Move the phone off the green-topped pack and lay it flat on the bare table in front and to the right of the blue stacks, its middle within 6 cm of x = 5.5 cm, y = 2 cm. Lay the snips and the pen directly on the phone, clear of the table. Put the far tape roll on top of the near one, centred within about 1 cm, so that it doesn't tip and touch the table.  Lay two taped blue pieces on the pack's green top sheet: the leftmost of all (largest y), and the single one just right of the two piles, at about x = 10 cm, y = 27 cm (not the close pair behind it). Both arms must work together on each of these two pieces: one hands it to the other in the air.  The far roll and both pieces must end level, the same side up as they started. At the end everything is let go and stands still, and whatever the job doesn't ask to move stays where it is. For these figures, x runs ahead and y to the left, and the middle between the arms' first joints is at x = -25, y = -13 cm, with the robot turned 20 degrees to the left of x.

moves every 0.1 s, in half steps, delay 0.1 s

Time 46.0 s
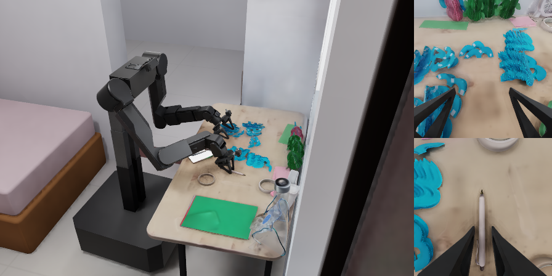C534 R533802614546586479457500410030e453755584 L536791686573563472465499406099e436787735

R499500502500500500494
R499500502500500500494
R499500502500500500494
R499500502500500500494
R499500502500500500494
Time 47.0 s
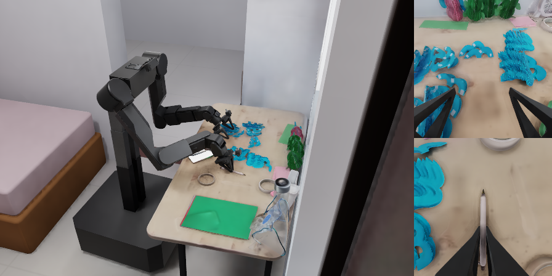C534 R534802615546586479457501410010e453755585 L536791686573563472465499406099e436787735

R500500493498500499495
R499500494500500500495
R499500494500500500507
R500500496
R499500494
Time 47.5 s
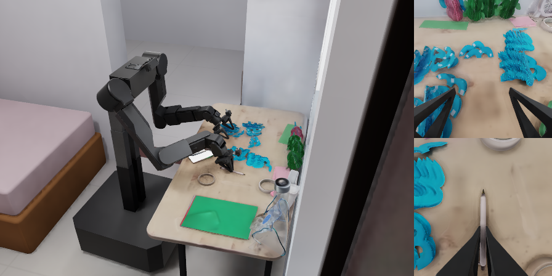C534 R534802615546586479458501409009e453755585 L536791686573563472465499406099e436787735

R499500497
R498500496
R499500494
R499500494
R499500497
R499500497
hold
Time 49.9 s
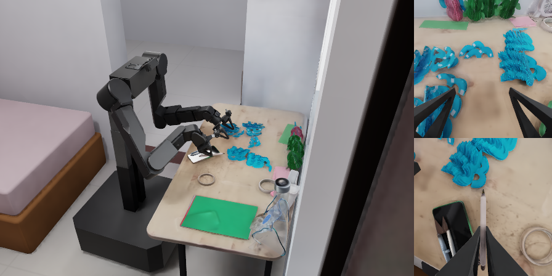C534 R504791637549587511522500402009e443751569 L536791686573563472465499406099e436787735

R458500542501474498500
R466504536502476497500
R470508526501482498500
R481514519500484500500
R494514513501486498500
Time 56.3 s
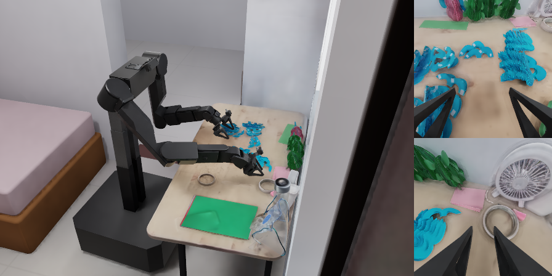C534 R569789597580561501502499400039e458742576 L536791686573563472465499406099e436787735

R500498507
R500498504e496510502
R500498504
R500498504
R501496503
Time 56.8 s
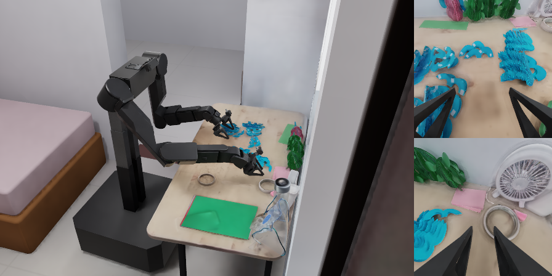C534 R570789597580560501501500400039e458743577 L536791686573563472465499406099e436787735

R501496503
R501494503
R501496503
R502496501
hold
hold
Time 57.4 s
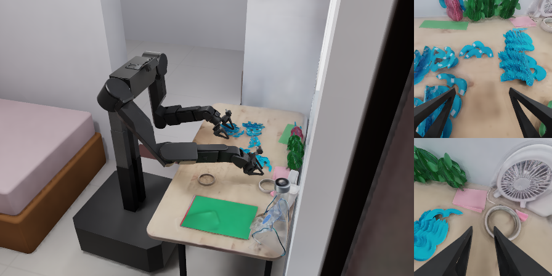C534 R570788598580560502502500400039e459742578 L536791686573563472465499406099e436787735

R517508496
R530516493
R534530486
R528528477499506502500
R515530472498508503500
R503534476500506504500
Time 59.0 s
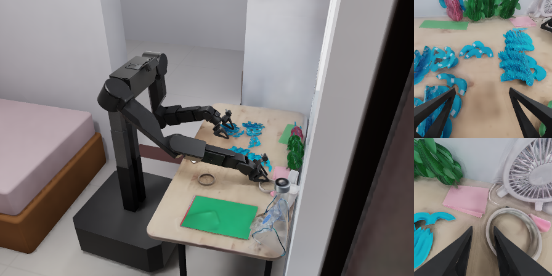C534 R577799598580559503502501400039e467739588 L536791686573563472465499406099e436787735

R497506489
R499506490496502502494
R499506490496502502494
R497506493499502502488
R497504498500502500488
R498504499500500500488
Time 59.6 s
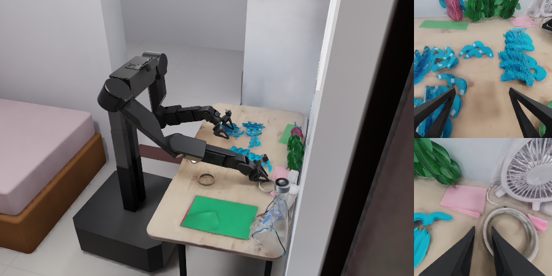C534 R577799597580560501501500400023e467739589 L536791686573563472465499406099e436787735

R500500500500498500488
R498500499500500500489
R498502496500502500492
R500500500500500500494
R500502500500500500495
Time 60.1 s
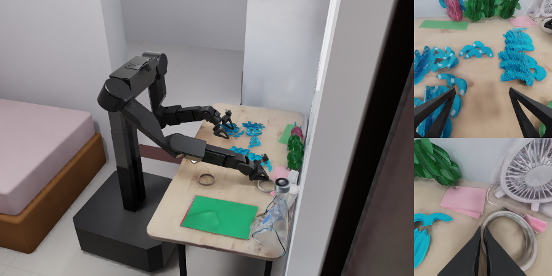C534 R577799597581559501501500400007e467739588 L536791686573563472465499406099e436787734

R500500500500500500495
R498500499500500500495
R498500499500500500504
R500500500
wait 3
R500478500 L500494500500492504500
R500454500500496500500 L502486501499482506500
R481436505500492496500 L505474496496478507491
R460434504500492496500 L510466492494476506491
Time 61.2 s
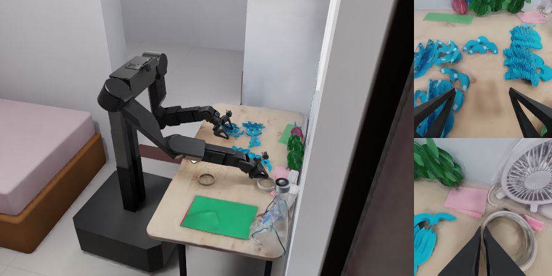C534 R576793597579561501502500400007e464740584 L535792687571568480475498403095e436787730

R457446513501490494500 L513470498496480502495
R450466523501490494500 L510478499495482504495
R441474527501490494500 L511484509496478507494
R428484526500490496500 L516482505494476506500e531498479
R452490510499494497500 L514486499496486502500e530496497
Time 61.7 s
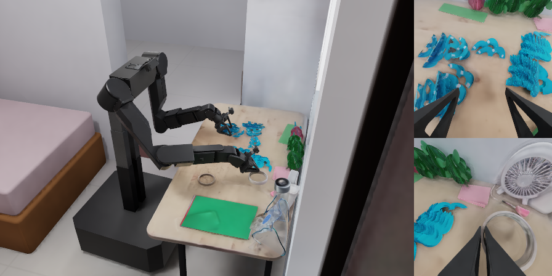C534 R561788599579561506507500400007e452745572 L537788689569572493497493400084e439788721

R454484514500494496500 L513494501501492503494
R446482516500494496500e448526477 L513504513500482507494
R428482517500492496500e434530469 L519502512499478509500
R447494505 L514500499496486507500e527496491
R453484508500494496500 L512500503499486506494e528494496
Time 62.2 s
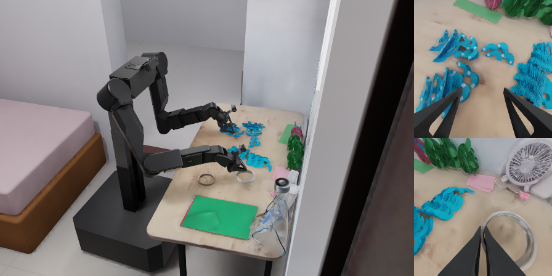C534 R546790602578562510512501401007e439751565 L539787692566575502511493401078e444787718

R447476510500494493500 L514502511502484508494
R429476508500494493500 L521500511500480507500
R447494505 L517498503498488503500
R453488508499496497500 L511504502496488507494
R447480510499496494500 L510506511498480511494
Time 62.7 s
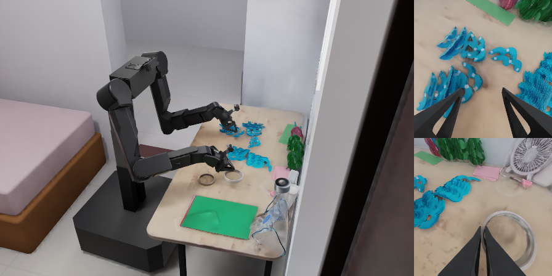C534 R534789604578561512515501401007e429753561 L542788694562578509522494403071e449786715

R427480512499492494500 L519502512496476510500e535490477
R445496506 L514500499497488505500e526492488
R451488507 L513502506501488506494
R444482510500496496500 L512504512499480509494
R425484515500492496500 L520500510496478510500
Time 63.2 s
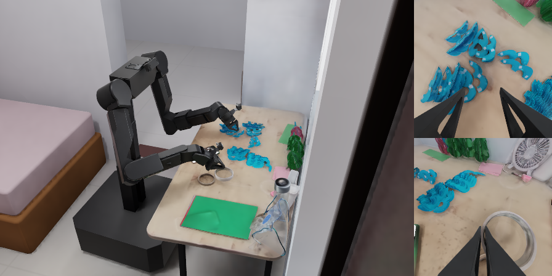C534 R520786607579560516519501402007e419754557 L544788698553583519540496408060e454785711

R447494505e451506491 L515500502497488505500
R455490508499494497500e459506494 L511504502499490506500
R460484508500496496500 L507506504499488506495
R451486507 L512502500497488505495
R460490501498498496500 L509500501497490505500e510492469
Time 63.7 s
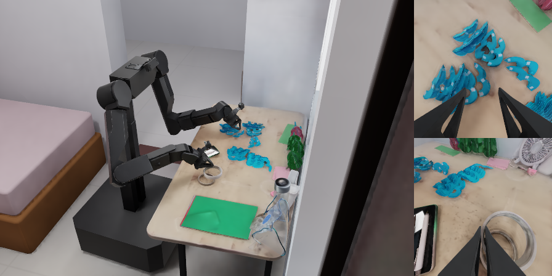C534 R508787609577561518522501402007e409755555 L546789700547585524549497413057e458783708

R469488504 L507502500498492503500e506494468
R480498502499496497500 L503504495498492503500
R490504501 L503502495499494502500
R493510496 L505502496497494501500
R493514496 L503502495497494501500
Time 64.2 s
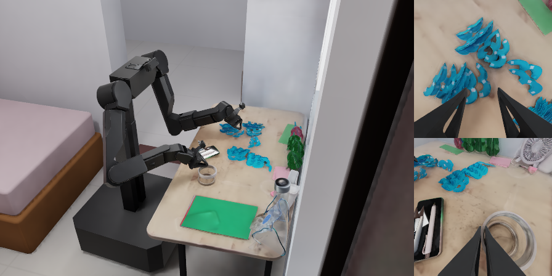C534 R502788611578559520524501403007e404755554 L546789701543586526555497417056e459782703

R491518495 L503502495499494502500
R494518491497498501500 L503500495500494500500e500494474
R496518488 L504500493e500494474
R498514485 L502502489
R498510487 L503500495
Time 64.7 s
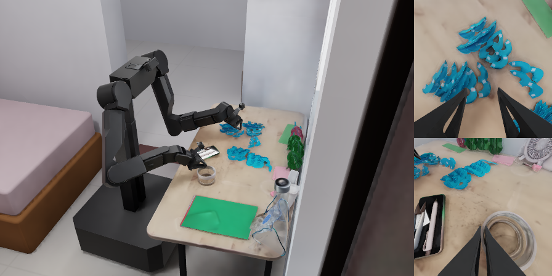C534 R500790611578559521526501403007e403755554 L546790701542586528559497419056e459782700

R500506488 L504498498
R500506488 L503498499
R501506487
R501504491
R501502494
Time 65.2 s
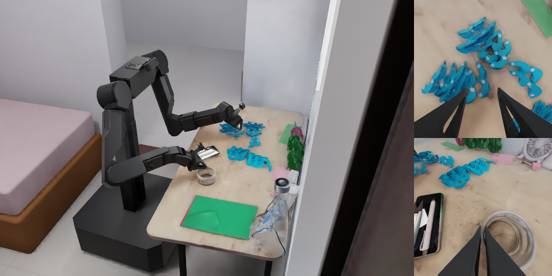C534 R500791611577560521525501403007e403755554 L546790701542586528559497419056e459781699

hold
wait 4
R503506499501500498506 L507510497500496500495
R504514500 L511520493500494500495
R503520499 L510528492499496502492
R502518504 L504532493498498503492
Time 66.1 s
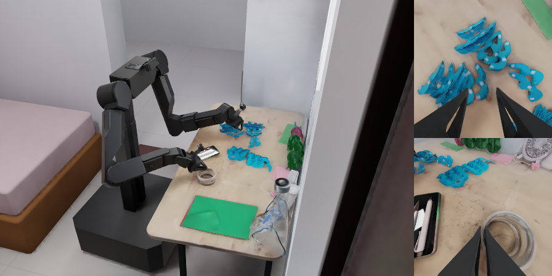C534 R501793609578559520525500403007e402755554 L548792700542586529561497421049e460781698

R502516508 L501532498499500502492
R500518512 L498532499499500502494
R499512513 L496522500
R501510514 L493524500e500504523
R502506515 L493526500e500506526
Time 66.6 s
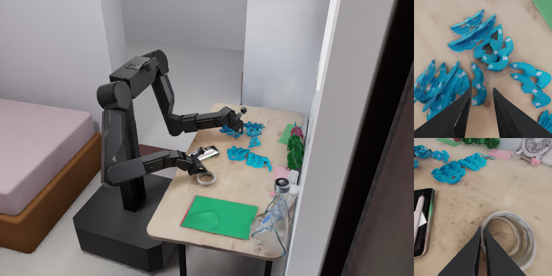C534 R501795608578560519525499403007e402755554 L549797698542587527562495422039e460781698

R502508515 L498518508506504501500
R501506517 L493524512
R500504519 L492528509
R501504517 L490526508
R499504516 L489524510e498506529
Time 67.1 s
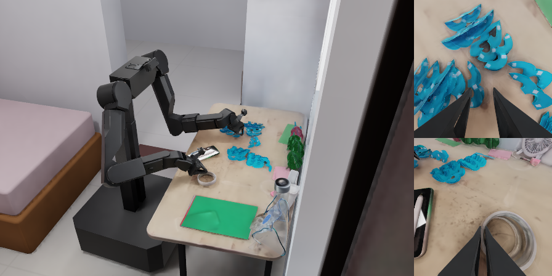C534 R501796608578559519524499403007e402756554 L550799698542586528561496421039e461781700

R499504513 L489522510e499506532
R498504508501500503523 L493520515
R498504508499500502523 L489522510
R500500504500500500515 L489518507
R501496498 L489516507
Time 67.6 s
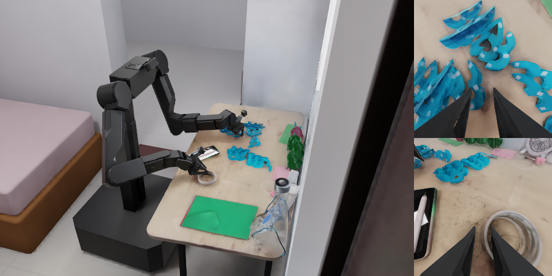C534 R501797611578559521525500403028e403756555 L550800698543586528561496421039e461781703

R502496497 L489516507
R502496497 L489516507
R502496497 L489516507
R501496498 L491512506
L496508507
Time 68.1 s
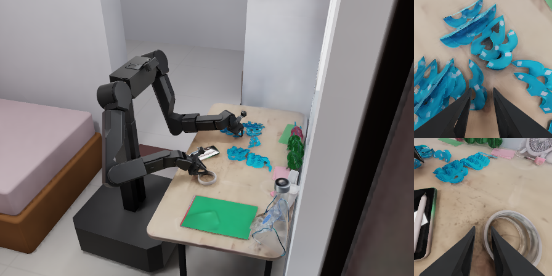C534 R501797610578559520525500403029e403757555 L549801699542586529561497421039e461781703

L498504503
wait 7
L499502502500498500495
L498502499500498500495
L498492499500500500492
L499482497499502502494
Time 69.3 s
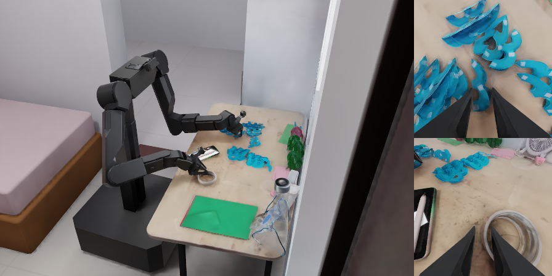C534 R501797610578560520525500403029e403757555 L549802700542586530562497421033e461782704

L500482496498502499492e509498508
L504484493498500496492e507498504
L506484494500500496492
L507484493500500496492
L507484493498500496495
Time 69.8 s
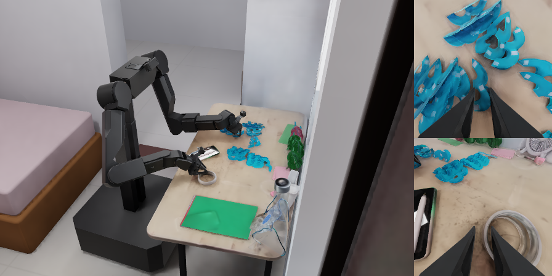C534 R501797610578560520525500403029e403757555 L548802700540587529561498421026e461782706

L507484493499500494495
L507484493499500494506
L507486493
L505490496
L502494497
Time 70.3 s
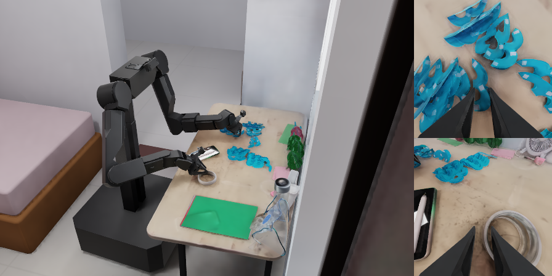C534 R501797610578560520525500403029e403757555 L548801700541587529561498421026e461782706

L502496497
L502498497
L500498496
L502498497
hold
hold
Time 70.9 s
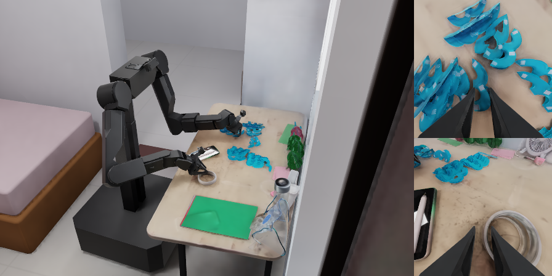C534 R501797610578560520525500403029e403757555 L548801700541586529561497421026e461782706

hold
R503494499 L503474499500504500500
R504488500 L501450498500510500500
R501490506 L503434495500520496500
R502492508 L504436498503526495500
R500496512 L499458502502532497500
R499498516 L494480501501536498500e481510531
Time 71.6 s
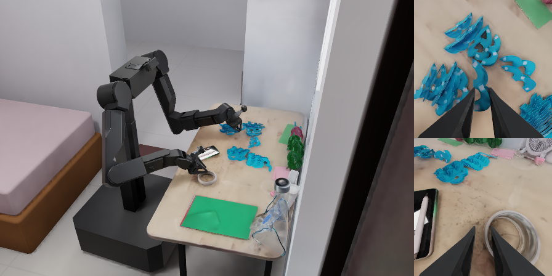C534 R501796611577560520524500403029e403757555 L548790695545587520547496412026e462782708

R498498518 L489492507504536498500e473512533
R498500518 L482502506500534500500
R499502513 L486498508504536500500
R500504512 L489496510506536499500
R498502511 L487496502504536500500
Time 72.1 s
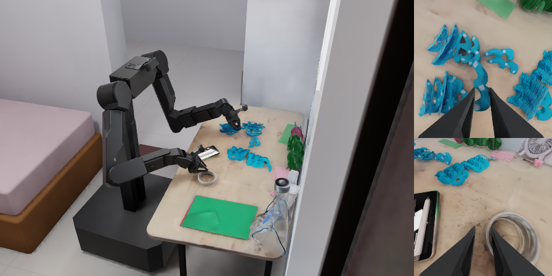C534 R501795612578559519524500403029e403757556 L548785692551586503513495401026e461783716

R498504511 L484500499504536500500
R499486509 L487500499504538500500e492500544
R500470507 L486502501504538500500e495498546
R507448504501496498500 L487502502502536501500
R515432495501496498500 L488504509506534501500
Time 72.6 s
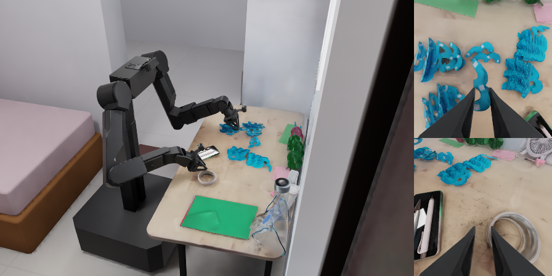C534 R500791614576561521526501403029e405756555 L545783686548586482474495404026e462782727

R519440488500486500500 L487504506507534500500
R520456487501476503500 L486504496504538500500
R524472477499476506505 L485504493504538500500e523474570
R531480469499480506505 L488504493504536500500e530468573
R534486464499480509505 L484504481509538501500
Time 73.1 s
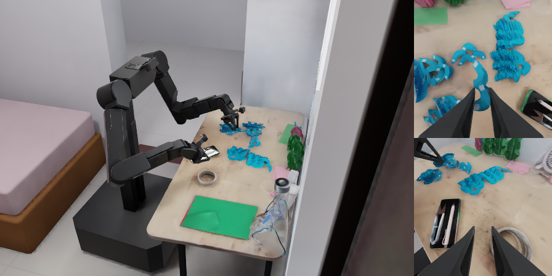C534 R504780617568562540547506412033e410748550 L541782682540586467442496418026e466777738

R534488464498480511500 L479500461504536500500
R537486462496482510500e531470488 L477500446502538501500e541468525
R534488467499480509500e532474494 L476508448503538502500e548462532
R537486471502480508505 L484510462510538499500
R540484477501480510505 L481508455504536500500
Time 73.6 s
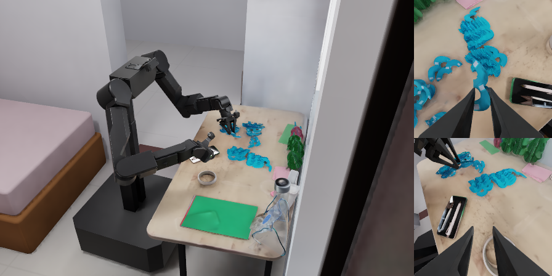C534 R508775615552565555565511425035e417741547 L535780669528586457419497441026e474771745

R539484482501480510504 L478510449503536502500e551462508
R536490484501478510500 L477510446503538502500e558452510
R536494484503478511500 L486510461509538496500
R537494483503480511500 L486510458504536500500
R534498486500480512505 L478514451505536503500e553458483
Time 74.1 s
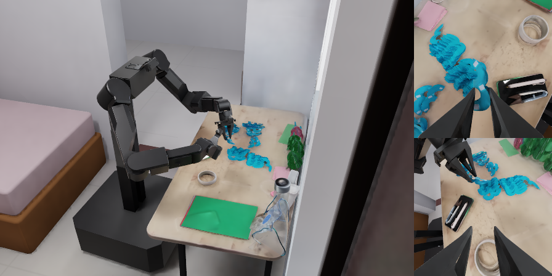C534 R514769614530566568582518446040e431734549 L528780653511586450403499477026e487762743

R529504492500478512505 L478510444502536504500e559452477
R525508497503478511505 L483508452506538499500
R523514498503482511500 L490514463506530501500
R520516494499492509500 L492514471505520503500e534466479
R515514495499492509500 L490510470502518504500e536462480
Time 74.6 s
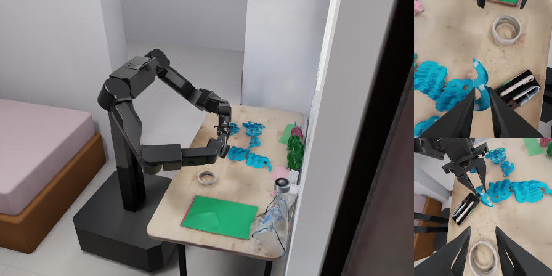C534 R518769616511566574590525464045e444729554 L521780639494585448400498507026e497754737

R507512500500490507500 L497508482504518500500
R512514500499492506500 L503510488504512500500
R508510502501492506500 L498510485503510502500
R509510496 L493508484502510501500e520474487
R509508496498498503500 L500506488502508501500e522470490
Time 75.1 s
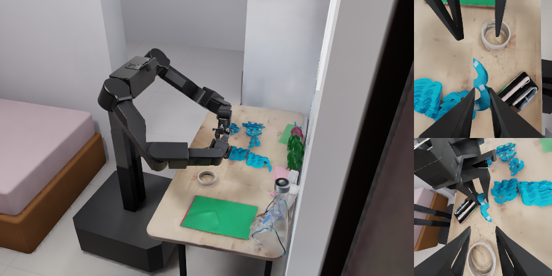C534 R518770617502566576592529473045e450728558 L518780633488586450402498521026e503749732

R504510498498496503500 L504506498504506500500
R506508501500496504500 L507510500503504502500
R506508501501496503500 L500510496503506502500
R508510498500498504500 L501506491502506501500e515480488
R507508497 L502502492e512482491
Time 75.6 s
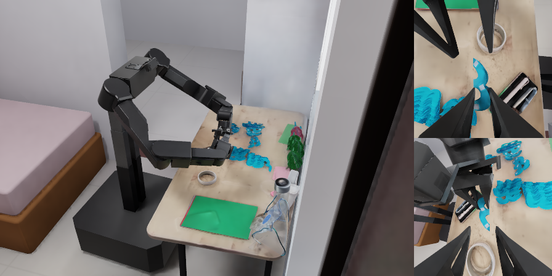C534 R518771619496565576593531478045e452727560 L517780631484586451404498528026e506745729

R506506494 L507506504
R504504493 L507508507
R504504493 L505508508
R504504493 L505508508
R505502496 L505508508
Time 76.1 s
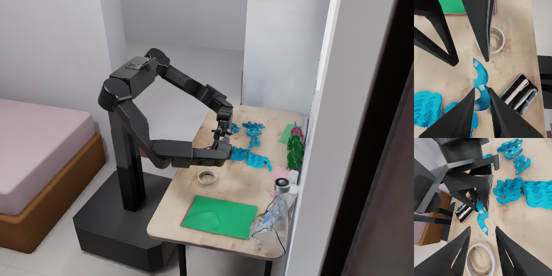C534 R518772618496565576592531478045e453727561 L517780630485586452404499529026e507743728

L504508505
L502506504
L501504503
hold
hold
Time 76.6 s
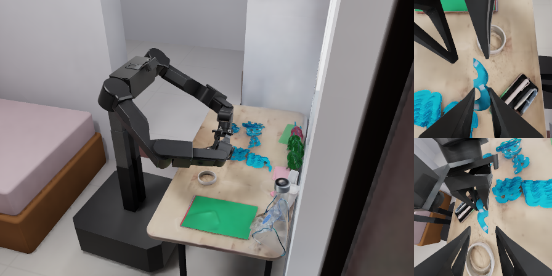C534 R519772618496566575592531477045e453727561 L518780630485586452404498528026e507743728

R494514510499502497500
R490526520498506496500
R486514522
R484514523
R493512515
R494512517
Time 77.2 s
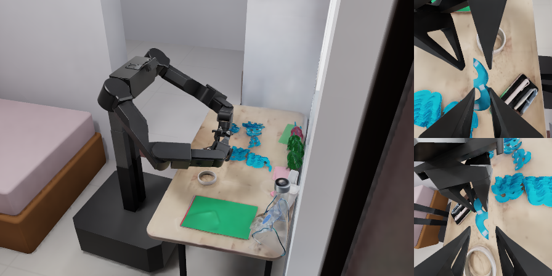C534 R518777620499568574592530474046e452730561 L518780630484586452404498528026e507743728

R491510518
R492506521
R496504518
R495508520
R493510524
